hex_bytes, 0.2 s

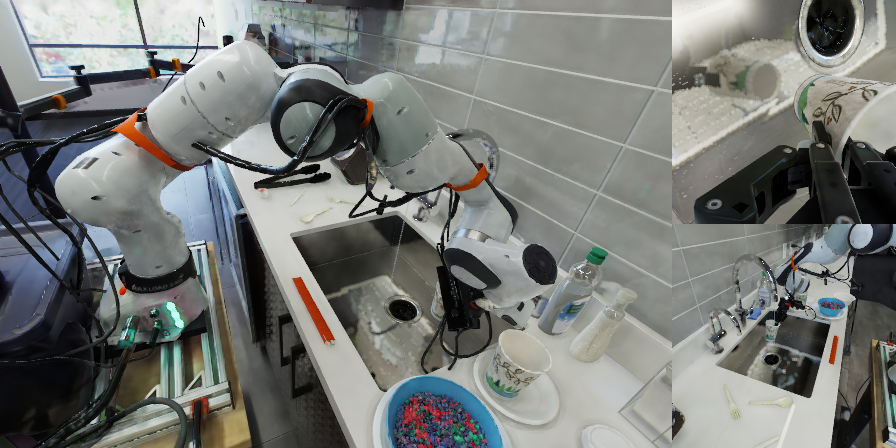R 342 636 591, -4 87 50, -7 -50 86, 10. Camera 774, 3 55 83, 100 -5 0

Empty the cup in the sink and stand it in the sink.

800800800800800800E6D
